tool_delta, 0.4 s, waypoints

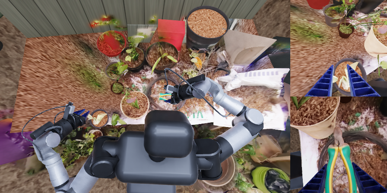R 131 1010 338, -65 76 7, 16 4 99, 54. L -361 946 229, 37 61 70, 92 -12 -37, 30. Camera 1157, 0 95 32, 100 0 0

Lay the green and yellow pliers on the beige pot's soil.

R606454542520506472459 L500500500500500500499
